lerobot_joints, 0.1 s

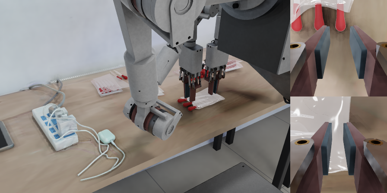R joints 119 -95 -115 -101 11 130 33, 315 -119 29, -1 1 -100, -2 -100 -1, 12. L joints -103 -104 161 -114 -11 126 14, 285 23 64, 0 -8 -100, -100 4 0, 21. Camera -372 612 569, 74 -45 -50, -53 -85 -1
{"right_j1.pos": 119.2, "right_j2.pos": -95.3, "right_j3.pos": -115.5, "right_j4.pos": -101.2, "right_j5.pos": 11.1, "right_j6.pos": 129.6, "right_j7.pos": 33.3, "right_grip.pos": 16, "left_j1.pos": -102.8, "left_j2.pos": -103.6, "left_j3.pos": 160.9, "left_j4.pos": -113.9, "left_j5.pos": -11.4, "left_j6.pos": 125.8, "left_j7.pos": 13.9, "left_grip.pos": 27}

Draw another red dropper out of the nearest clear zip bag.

{"right_j1.pos": 119.2, "right_j2.pos": -95.3, "right_j3.pos": -115.5, "right_j4.pos": -101.2, "right_j5.pos": 11.1, "right_j6.pos": 129.6, "right_j7.pos": 33.3, "right_grip.pos": 16, "left_j1.pos": -101.9, "left_j2.pos": -102.7, "left_j3.pos": 161.2, "left_j4.pos": -113.4, "left_j5.pos": -10.6, "left_j6.pos": 124.2, "left_j7.pos": 14.0, "left_grip.pos": 29}
